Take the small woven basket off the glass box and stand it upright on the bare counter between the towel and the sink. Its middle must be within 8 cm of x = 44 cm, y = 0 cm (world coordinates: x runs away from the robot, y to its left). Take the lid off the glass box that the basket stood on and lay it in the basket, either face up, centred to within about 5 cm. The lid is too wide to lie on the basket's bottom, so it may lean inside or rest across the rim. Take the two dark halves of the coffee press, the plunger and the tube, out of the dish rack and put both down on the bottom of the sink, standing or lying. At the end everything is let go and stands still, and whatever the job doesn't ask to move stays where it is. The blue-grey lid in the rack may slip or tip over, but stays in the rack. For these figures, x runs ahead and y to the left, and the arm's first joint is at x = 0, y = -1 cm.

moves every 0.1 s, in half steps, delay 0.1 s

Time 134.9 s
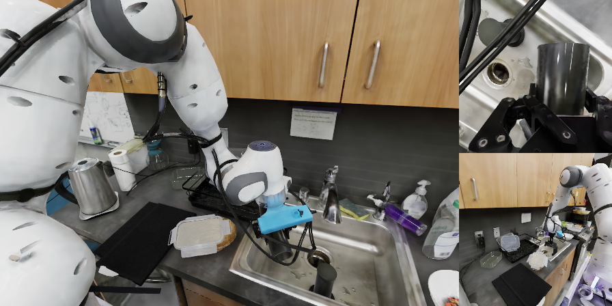C528 R535657376514599500402514483066e466503343

R554596509500498500490
R551596512
R547598517
R545600518503496497490
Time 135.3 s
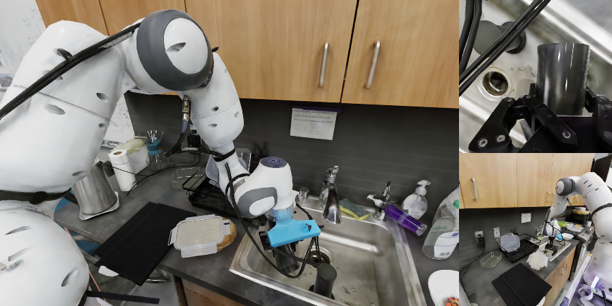C528 R540670375512599498402512483066e474514348

R542602519506496496490
R542600519506496496490
R540592518506496496490
R538580518506496496490
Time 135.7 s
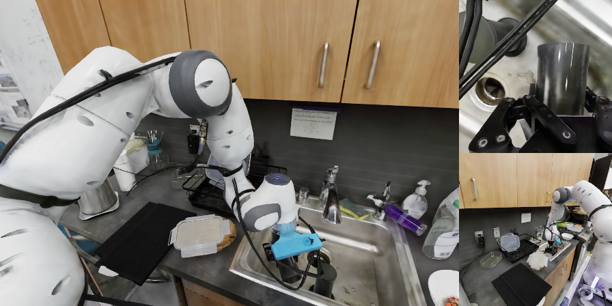C528 R543685376512599497402512483066e480526352

R536566519506498496490
R531548520508498496490
R527538518508498496490
R526530516508498496490
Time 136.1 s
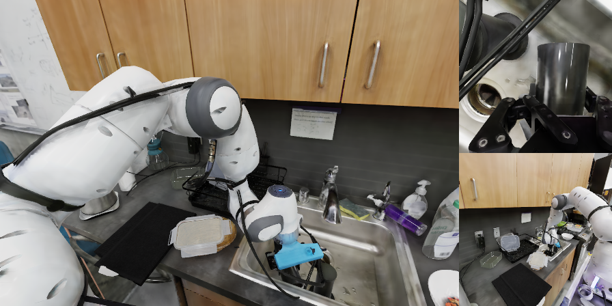C528 R544692377512599497402512482066e483534353

R524524515508498496490
R523522512508498496490
R521520512508498496490
R521520512508498496490
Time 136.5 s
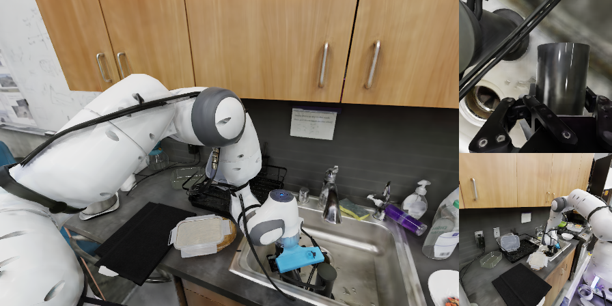C528 R545696377512599498402512483066e484538353

R521516512506496496490
R519512511506496496490
R519508513506496496490
R518504510506496496490
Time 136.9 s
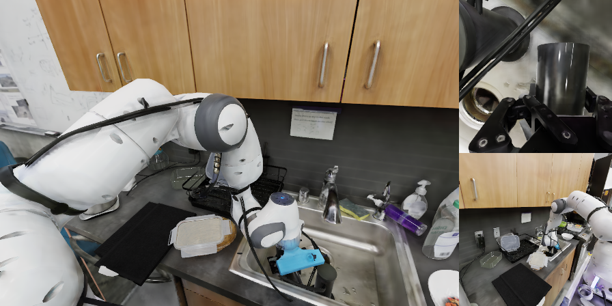C528 R546698377512599498402512483066e485540353

R516502510506496496490
R516500510506498496490
R516498510506498496490
R516498510506498496490
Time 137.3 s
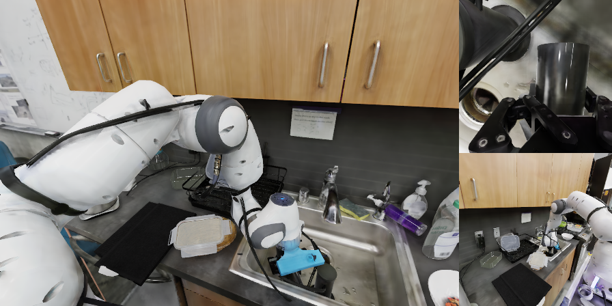C528 R546699378513599498402512483066e485541353

R514498509506498496490
R511498506505498498490
R508500503
R506500502
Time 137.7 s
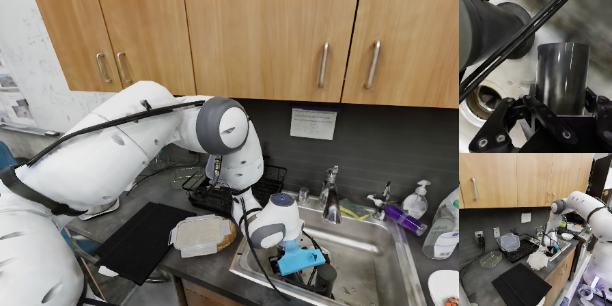C528 R548699378514599500403514482066e486541353

hold
hold
hold
hold
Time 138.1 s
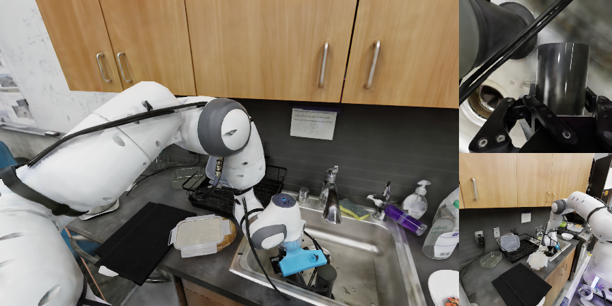C528 R548698379514599501403514482066e486541352

hold
hold
hold
R499500497500500500523
R499500497500500500523
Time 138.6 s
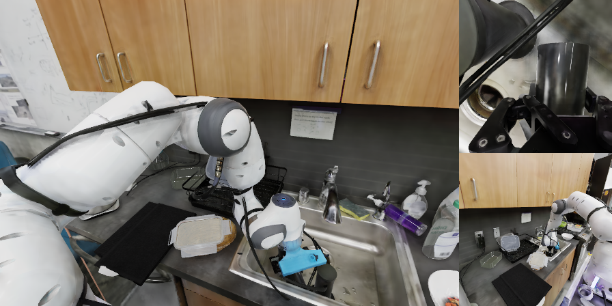C528 R548699379514599501403514482066e486541352

R499500497500500500523
R499500497500500500517
R499500497500500500508
hold
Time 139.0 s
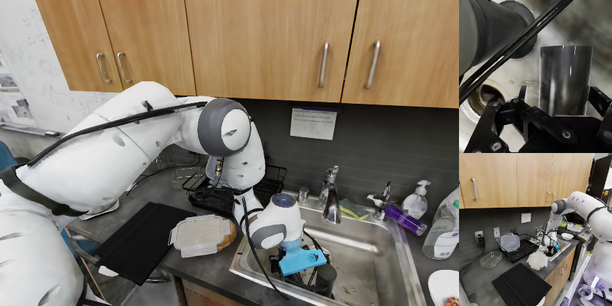C528 R548699379514599501403514482088e486541352

hold
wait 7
R491456501
R487414502
R478372501
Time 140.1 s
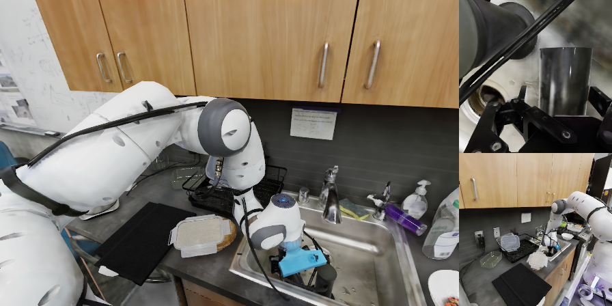C528 R548697379515599501403515482088e485537352

R473340499
R463326491
R454324481496500505500
R444328467495500507500
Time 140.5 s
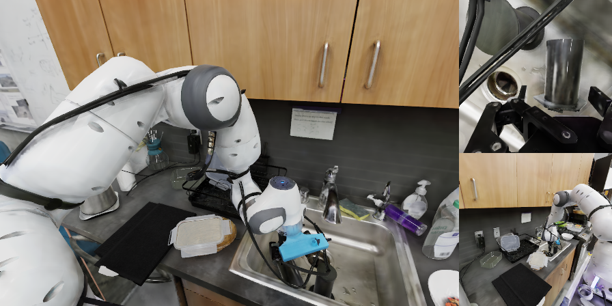C528 R548676380517599503403517482088e480523349

R439334457495502507500
R442362454495502507500
R445390457495502507500
R456430468495502507500
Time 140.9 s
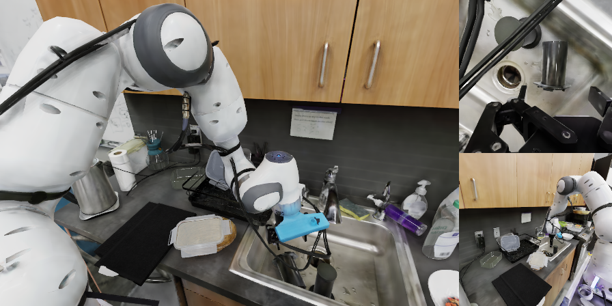C528 R544656377516599503403517482088e471507344

R466460475494500506500
R476480483494502504500
R483490488494502504500
R486490491494502504500
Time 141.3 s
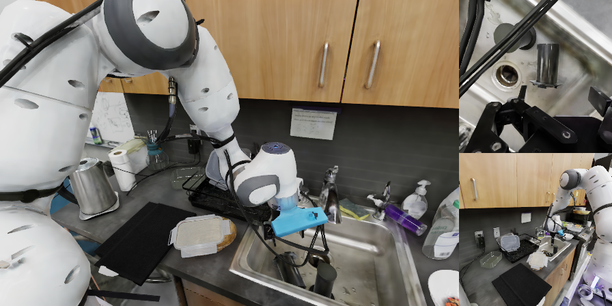C528 R541653375515599503403515481088e467501341

R488490492495502502500
R491488495
R492490497
R494492498
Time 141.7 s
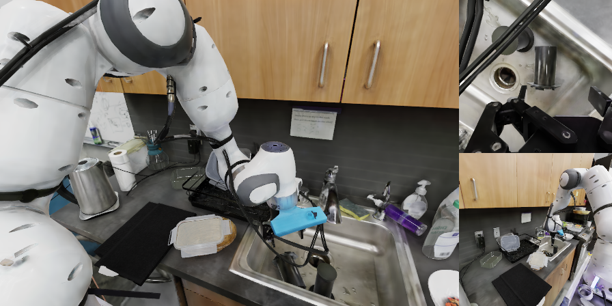C528 R540652374515599501403514481088e466501341

R498496499
hold
hold
hold
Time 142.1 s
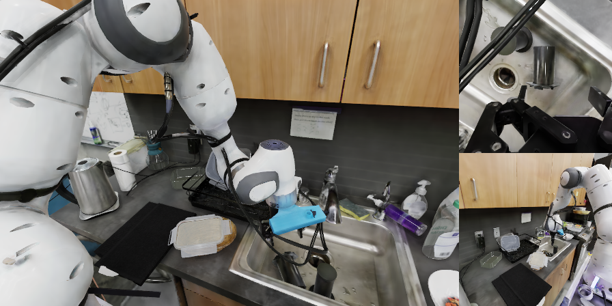C528 R539651374514599501403514482088e466500341

hold
hold
hold
hold
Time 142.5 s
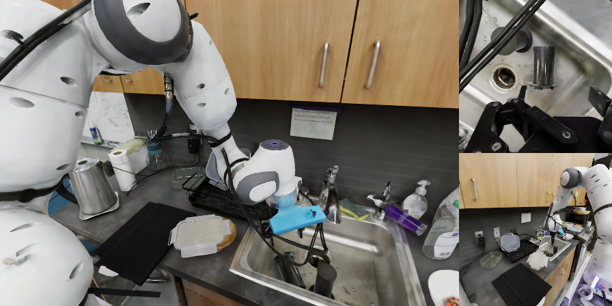C528 R539651374514599501403514482088e466500341

hold
hold
hold
hold
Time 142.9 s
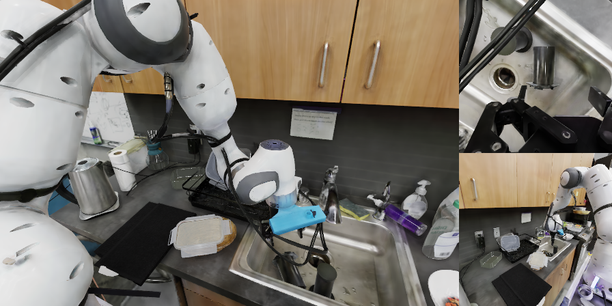C528 R539651374514599501403514482088e466500341

hold
hold
hold
hold
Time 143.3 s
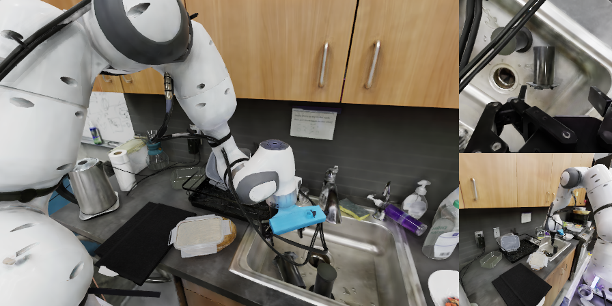C528 R539651374514599501403514482088e466500341

done
